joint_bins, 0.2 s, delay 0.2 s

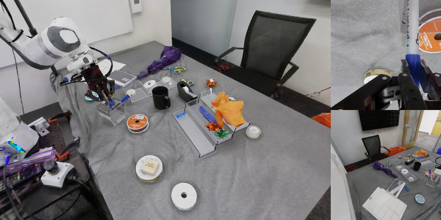R joints -28 -7 20 -160 -60 149 123, 374 -113 152, 10 -50 -86, 98 22 -2, 17. Camera 263 -727 615, 39 63 -67, 82 -57 -6

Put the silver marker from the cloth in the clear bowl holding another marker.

128 128 128 128 128 128 128 13
